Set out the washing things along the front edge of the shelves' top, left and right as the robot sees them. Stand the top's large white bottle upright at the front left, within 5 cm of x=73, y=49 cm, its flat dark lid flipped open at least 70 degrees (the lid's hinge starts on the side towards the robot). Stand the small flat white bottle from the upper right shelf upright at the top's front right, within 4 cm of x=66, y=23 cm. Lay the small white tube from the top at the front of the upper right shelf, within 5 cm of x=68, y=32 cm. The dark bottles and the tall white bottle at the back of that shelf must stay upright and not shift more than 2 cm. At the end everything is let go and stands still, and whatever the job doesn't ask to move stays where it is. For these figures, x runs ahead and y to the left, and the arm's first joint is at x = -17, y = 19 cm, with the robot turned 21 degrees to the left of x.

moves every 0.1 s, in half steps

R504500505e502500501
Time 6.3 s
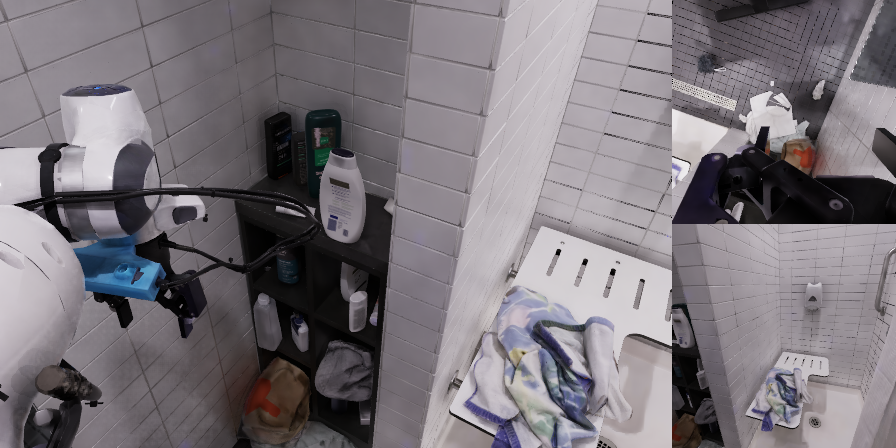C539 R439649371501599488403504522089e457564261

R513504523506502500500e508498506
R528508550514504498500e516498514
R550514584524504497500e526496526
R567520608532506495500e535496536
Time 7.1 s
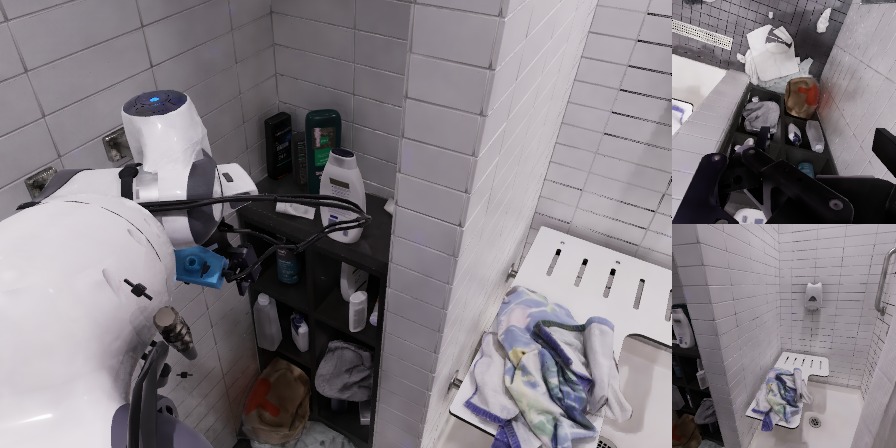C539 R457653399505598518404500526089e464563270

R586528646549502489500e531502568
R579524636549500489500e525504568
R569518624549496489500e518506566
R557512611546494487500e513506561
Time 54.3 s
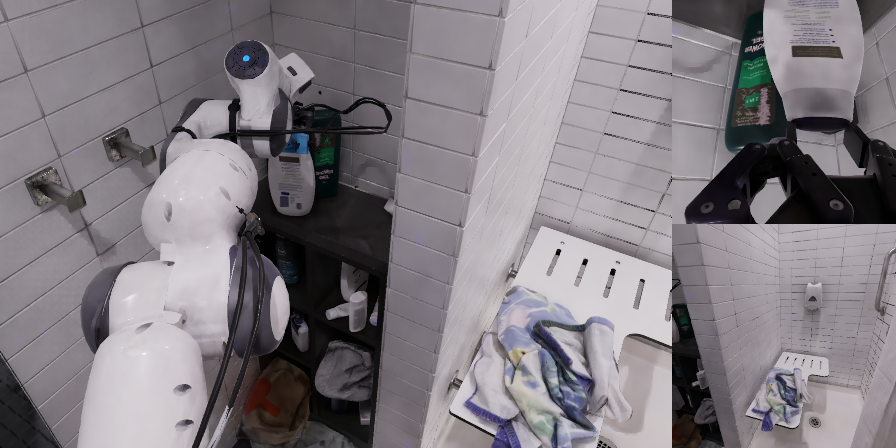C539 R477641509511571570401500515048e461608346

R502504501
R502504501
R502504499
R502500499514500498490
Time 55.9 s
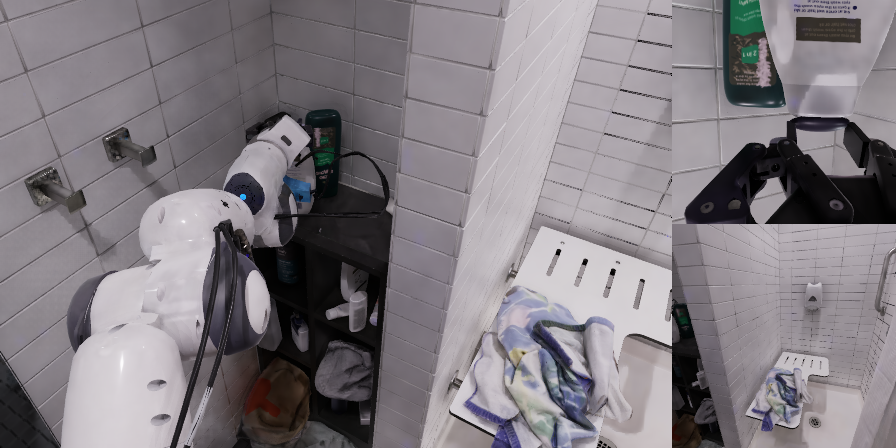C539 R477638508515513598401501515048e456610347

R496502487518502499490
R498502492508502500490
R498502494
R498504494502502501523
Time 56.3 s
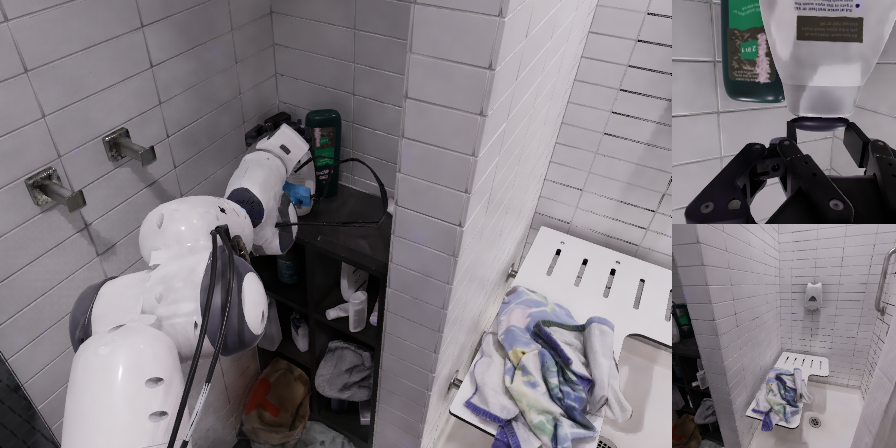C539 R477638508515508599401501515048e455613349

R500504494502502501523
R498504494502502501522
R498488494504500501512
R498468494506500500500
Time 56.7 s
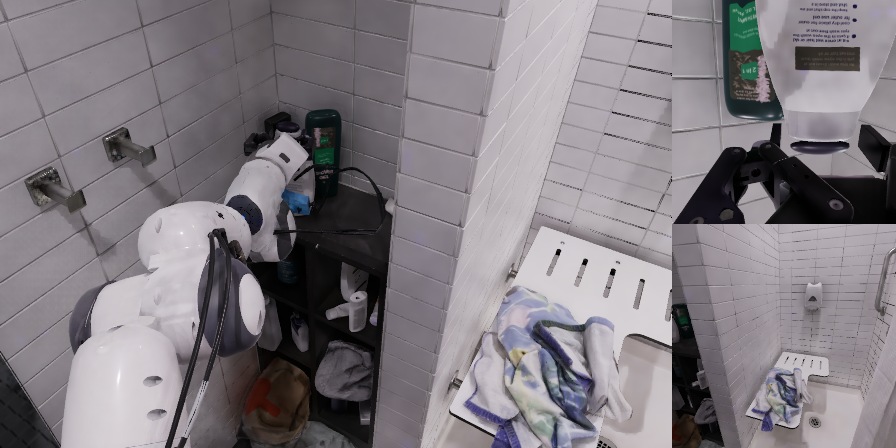C539 R477643507515510598401500515071e454615349

R500464494506500500500
R501470496
R499478496
R499488498
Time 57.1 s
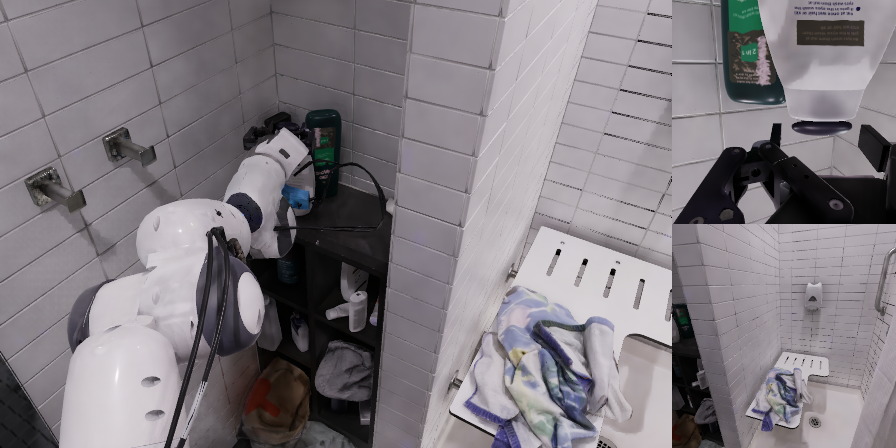C539 R477638507515507599401500516071e454614349

hold
R499506498
R499510498
R500510500484500502500
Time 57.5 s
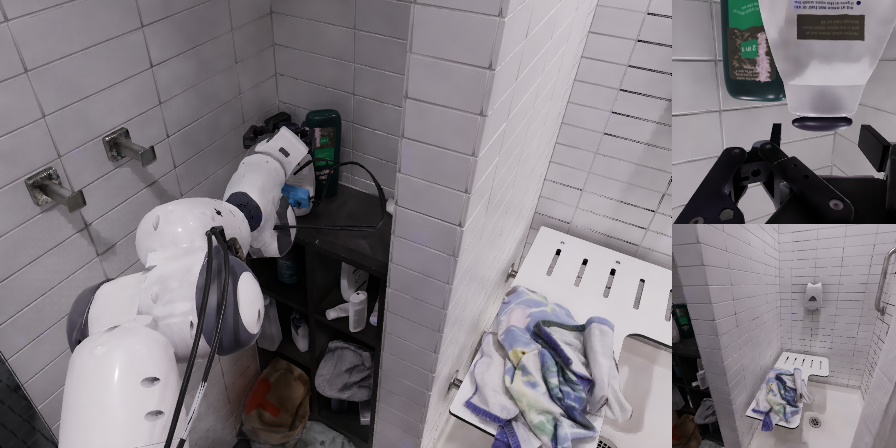C539 R477638507516507599401500516071e454613348

R501508502470500504500
R499504502458498505500
R496496501452498507500
R499496496450498507500
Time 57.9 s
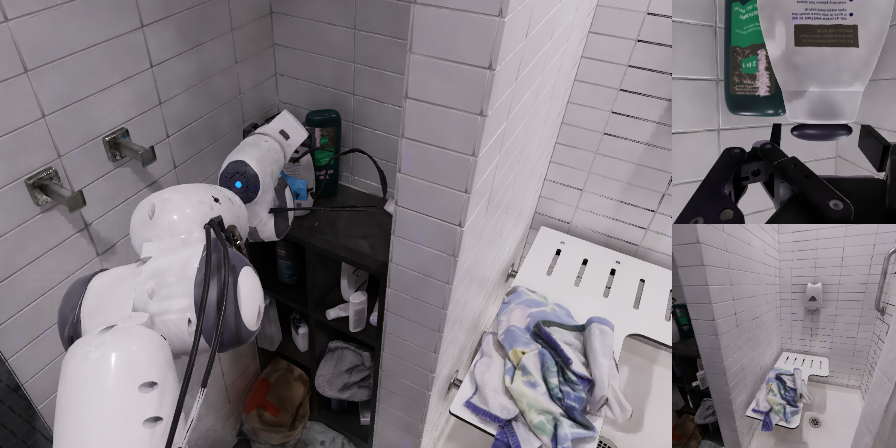C539 R477640508516523596401500516071e455608346

R500500494450498507500
R503504495450498507500
R503504497452498505500
R505502505453496503500
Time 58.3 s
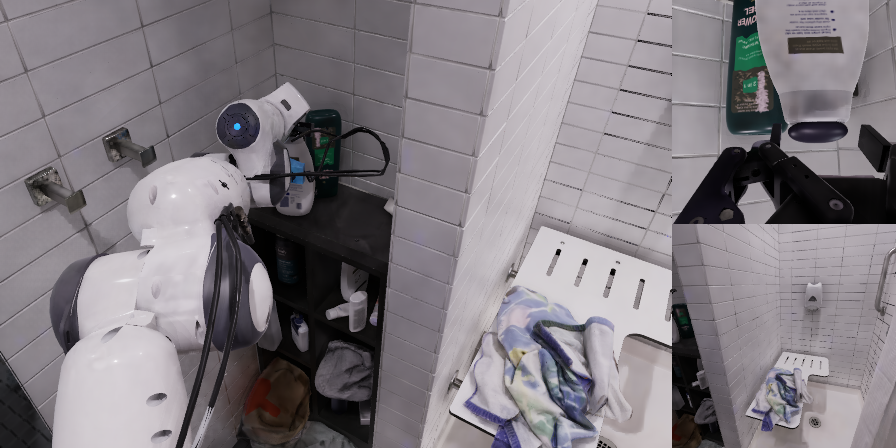C539 R476641507513551585401498517071e458600342

R507498509455496502500
R510498514455496502500
R513496517457496501500
R517496522472496497500
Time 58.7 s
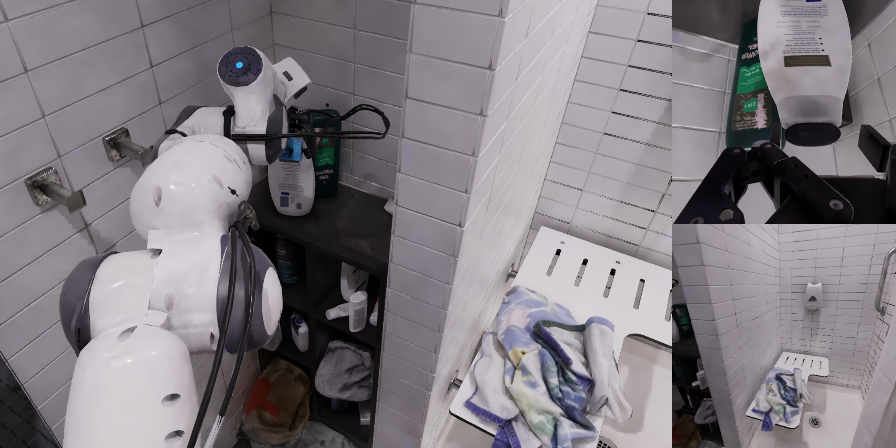C539 R475640505511571569401498517071e460601342

R516500529489496497500
R517508531497496497500
R516512527
R517508522
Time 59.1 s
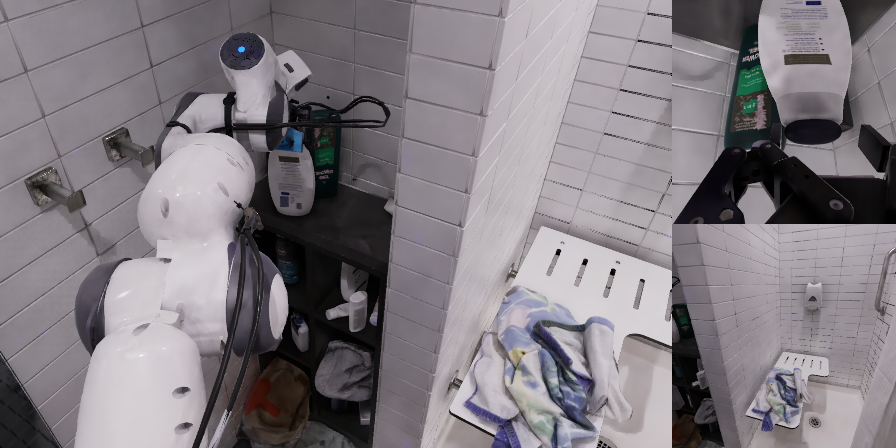C539 R475641506510574566401499517071e461605345

R515502519
R515492517
R508480514505498496500
R501472510506498498500
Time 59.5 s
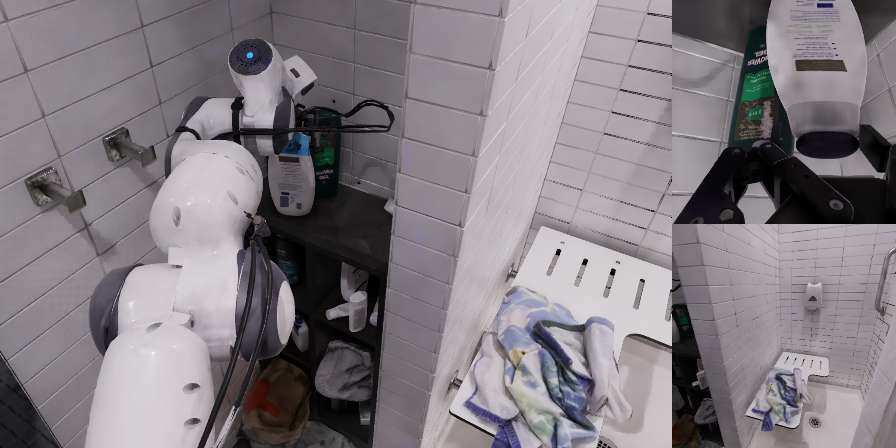C539 R478644508510574566401500516071e463610347

R495472505
R494480502
R498490499
hold
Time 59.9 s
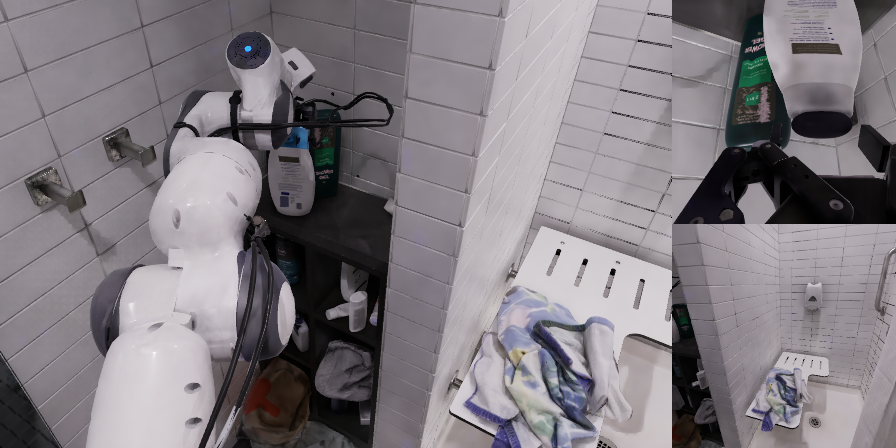C539 R477640509510573567401500515071e463610347

R501504498
R501506498
R501504498
R501504498
R501502498
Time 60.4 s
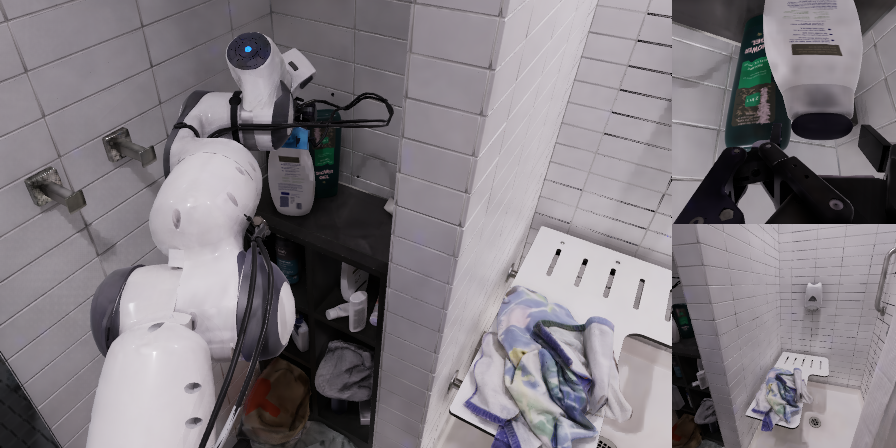C539 R477641509510573567401500515071e463611348

hold
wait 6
R499496498499502498500
R499496496499504498500
R499496496
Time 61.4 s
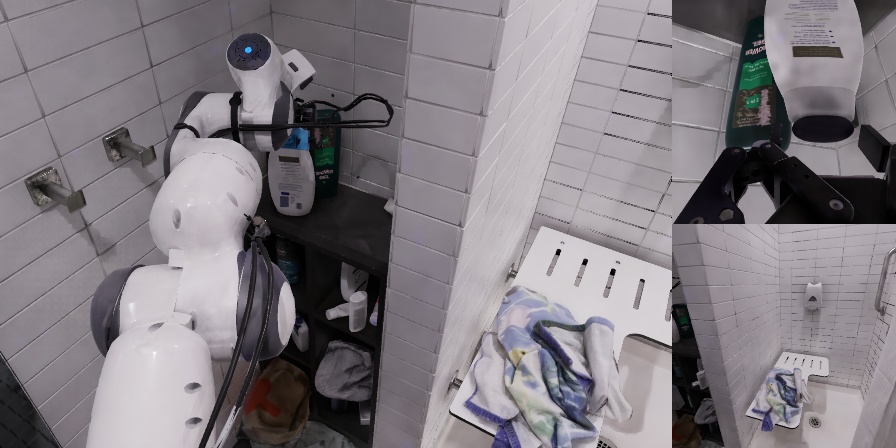C539 R477641509510573567401500515071e463611347

R499496496
R499498496
R499498496
R499498496500504500468
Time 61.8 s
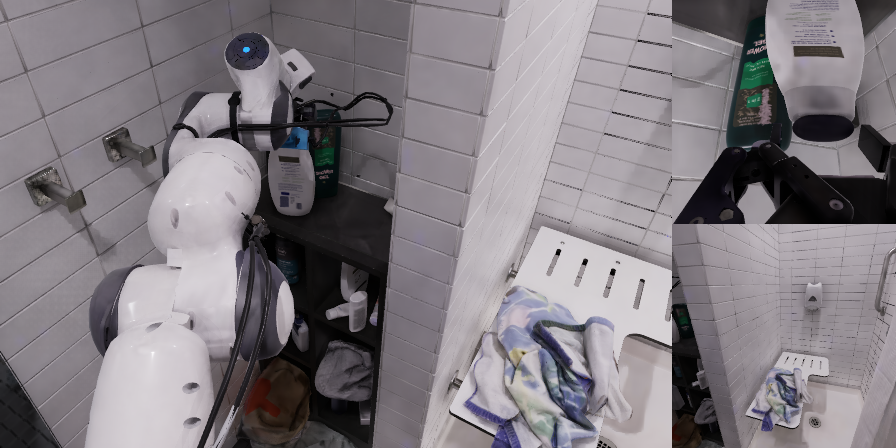C539 R477641509511573567401501516069e462610347

R499498498501504502468
R499498498501502502472
R500500500501502502482
R500500500500500500490
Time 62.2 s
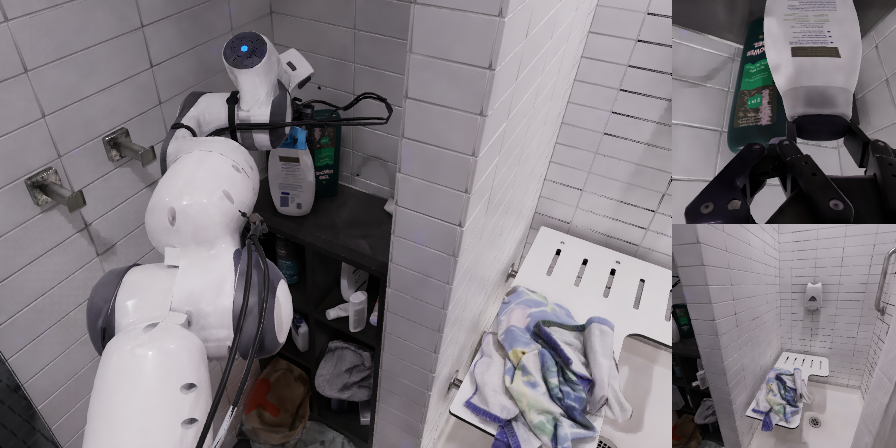C539 R477640508512574567401500517048e462609347

R501500502500500500491
R501500502500500500491
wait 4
R500500500514500498490
R500498500529500494490
R498496494540500493490
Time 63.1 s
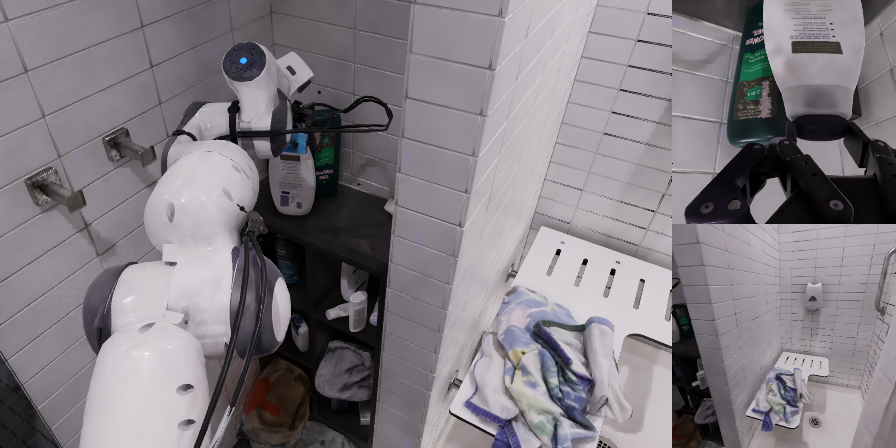C539 R478640510513566574401500517048e461607346

R497498482542500493490
R497498474542500493490
R496498470542500495490
R496498470542500495490
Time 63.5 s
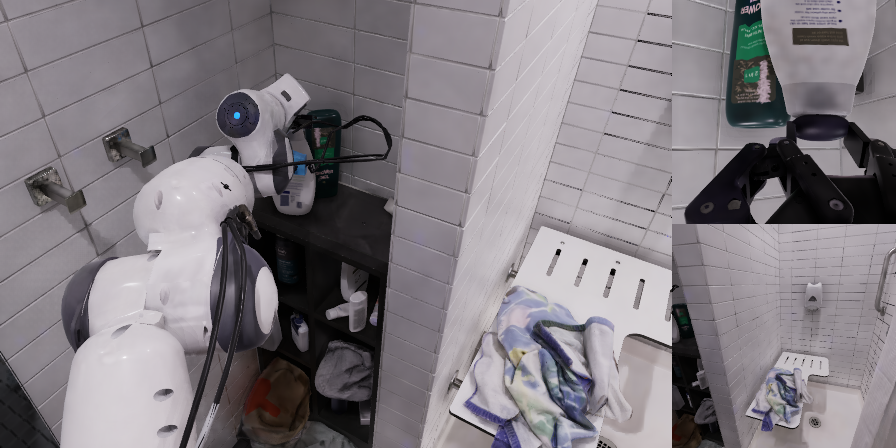C539 R477639510515546587401500517048e458603344

R497498474542500495490
R497498476543500492490
R497498482545500492490
R497498488548500493490
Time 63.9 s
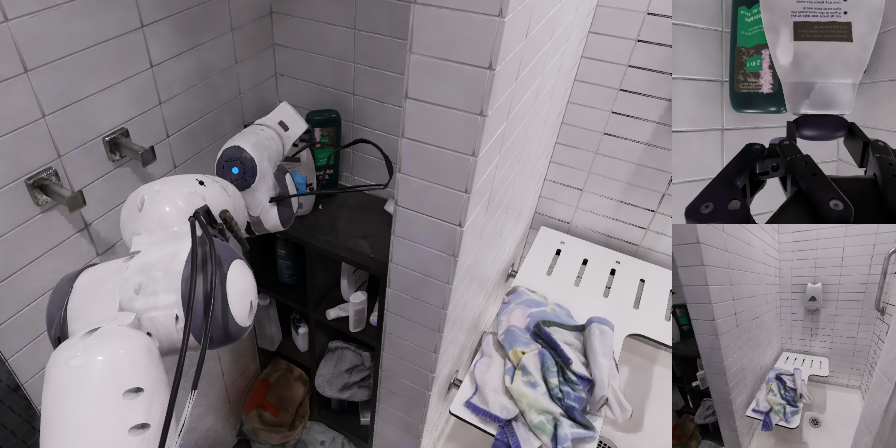C539 R477638506516526595401500517048e453604344

R496496495550500493490
R496498501536500494490
R497500505524500496490
R498500509512500497490
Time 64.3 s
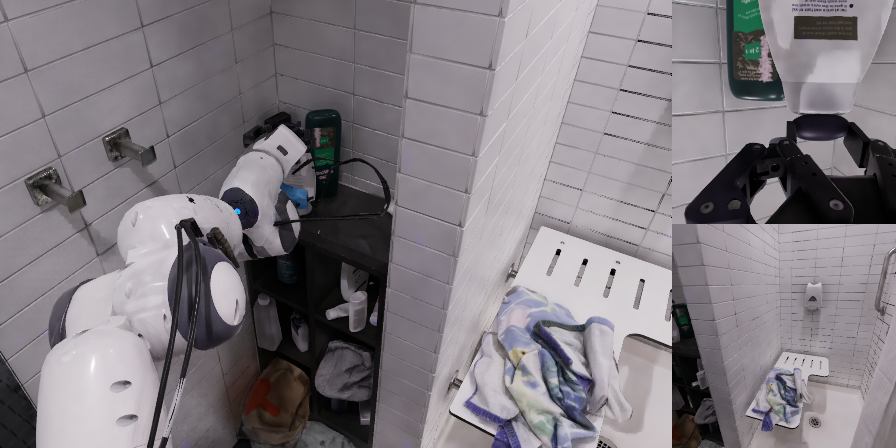C539 R477638505516510598401500516048e450610347

R499500511506502498490
R499500511
R499502511
R498502509
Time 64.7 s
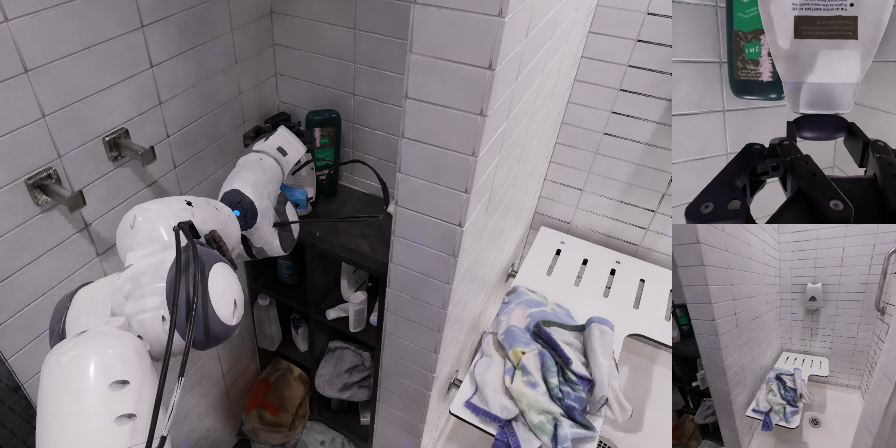C539 R477638505517509598401499517048e449611347

R498502507
R497502505
hold
hold
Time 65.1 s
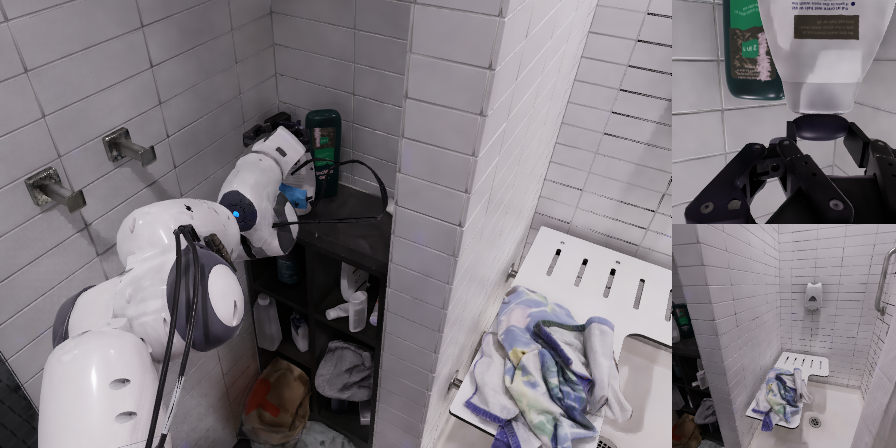C539 R477638506517507598402500517048e449613348

hold
hold
hold
hold
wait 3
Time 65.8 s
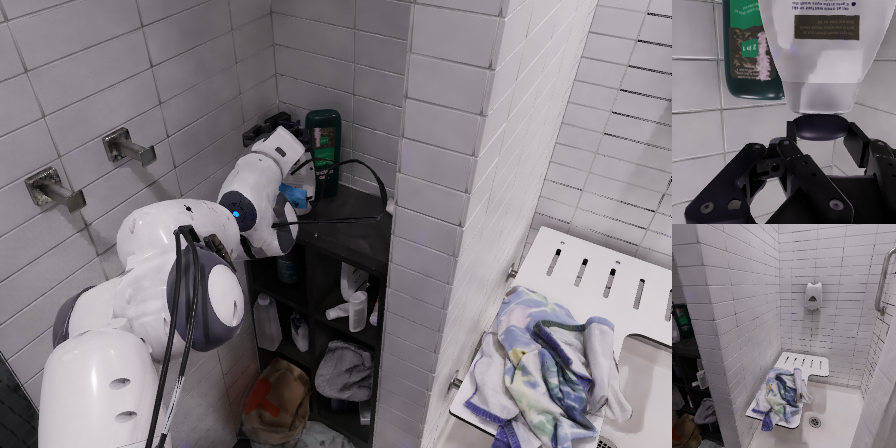C539 R477638506517507598401500517048e449613348

R501502498500500500523
R501502498500500500523
R501502498501500502522
R501500498501500502512
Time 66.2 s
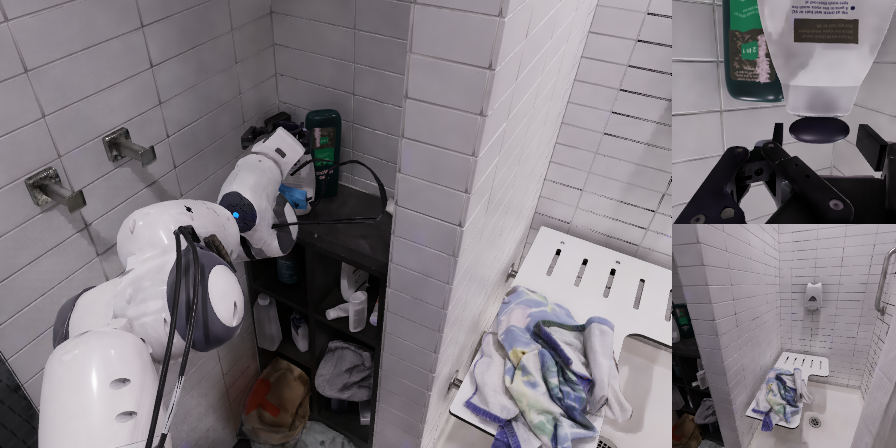C539 R477638506517507598401501517068e449614348

R503496497
R503496497
R503496497
R503496497
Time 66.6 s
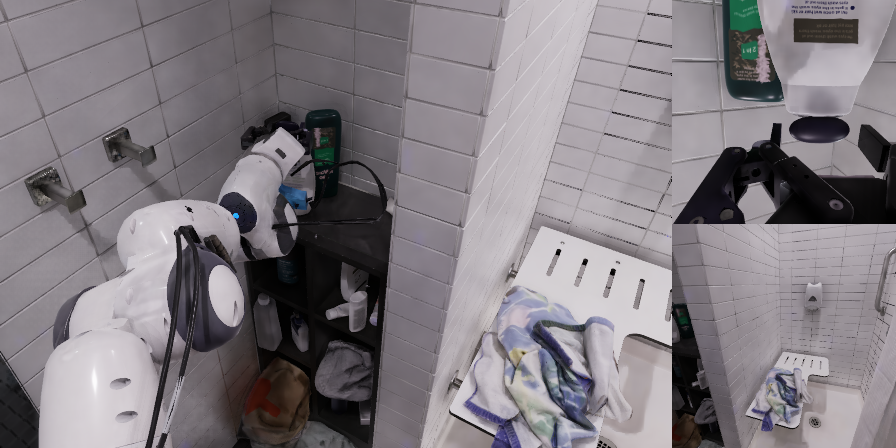C539 R477638506517507598401500517070e449614348

R502496499
hold
hold
hold
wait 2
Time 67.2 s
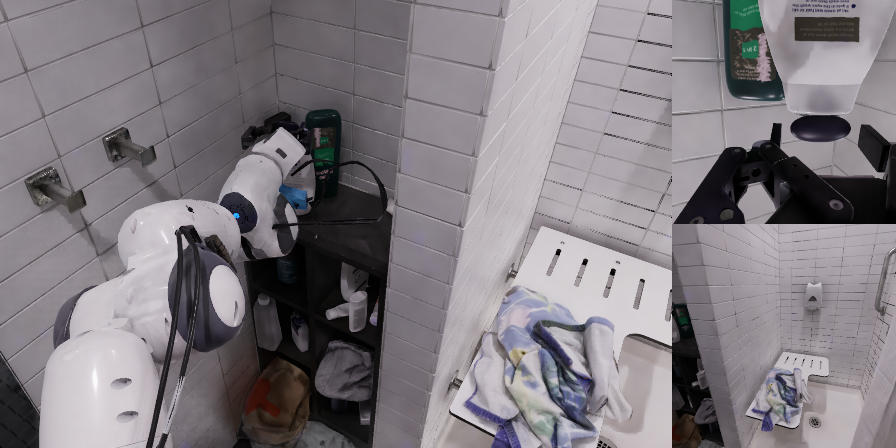C539 R477638506517507598401500517070e449613348

R499498490488500501500
R499498480476500504500
R495496466460500507500
R492492455450498507500
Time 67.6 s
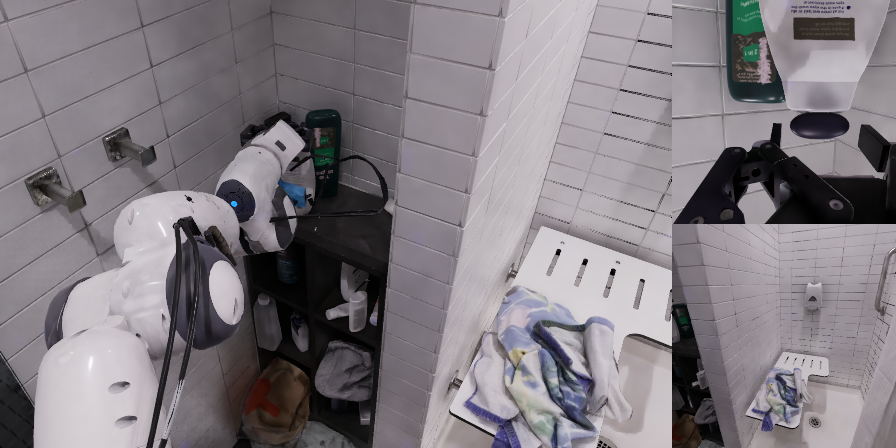C539 R476638505517516597401500517070e450607345

R496504441446502509500
R501522429447504510500
R511558428459510509500
R517586433471512506500
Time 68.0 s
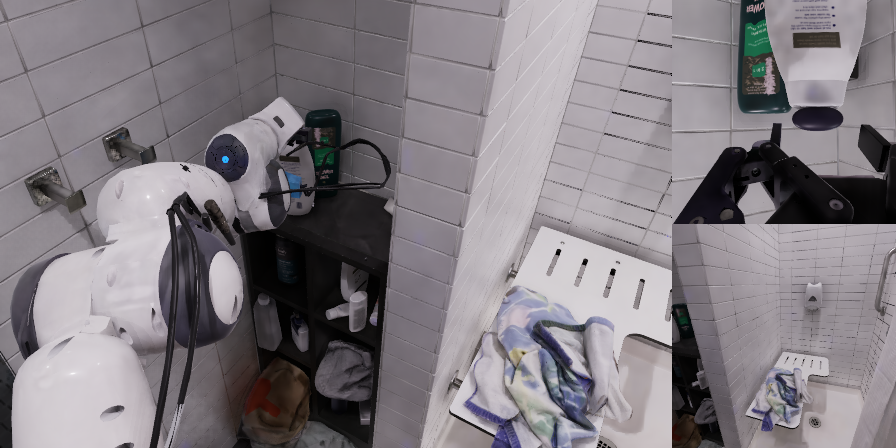C539 R476637499517536592402499519070e452594337

R523606442480514503500
R529614448485518504500
R533606456489520505500
R535596461495520505500
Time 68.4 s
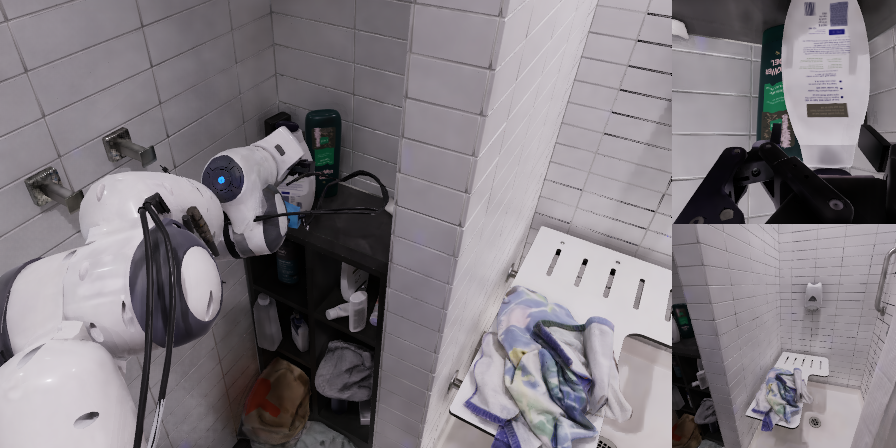C539 R479654489522547586403499526070e447593335

R529566476499516502500
R529564477501516502487
R532566479499518502487
R534574474499520502490
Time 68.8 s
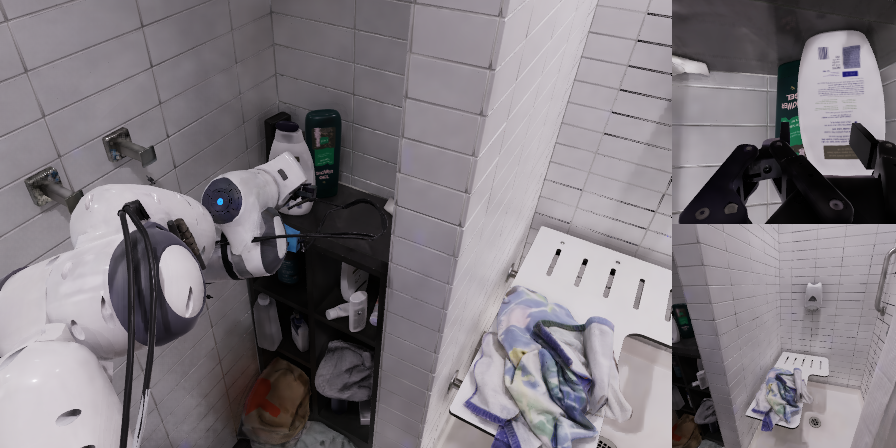C539 R482665484527550582406498533057e442595336

R527558484500516500500
R526560482500516500500
R528564482500518500500
R533572476500520500500
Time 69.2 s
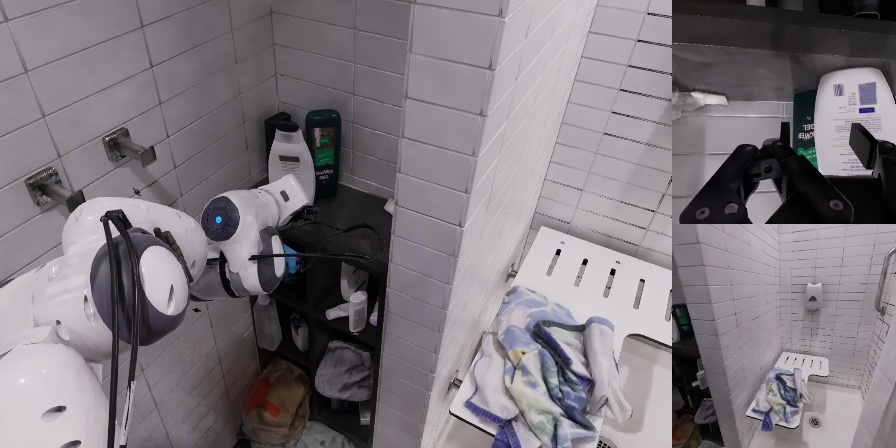C539 R485676480532554578408497540057e438599337

R529554484502516499500
R527556484502516499500
R531560483500518500500
R534568480498520501500
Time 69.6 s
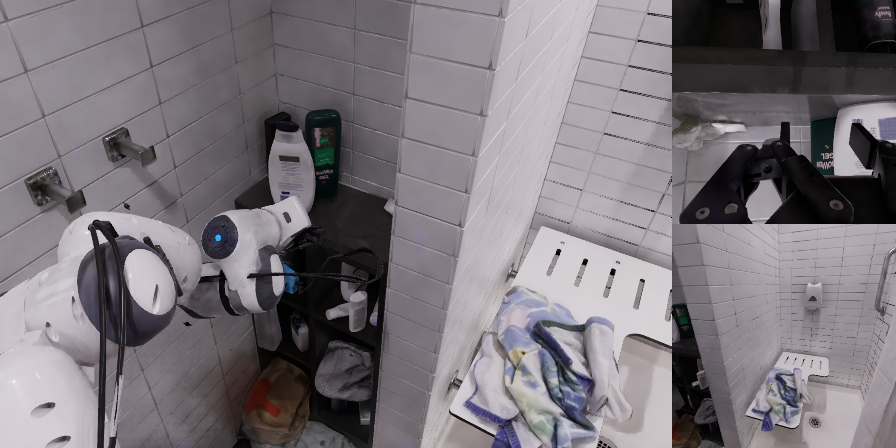C539 R488687476537556574411497546057e434603339

R527552486500516500500
R528556488498518501500
R532562487498520501500
R536572486496524501500
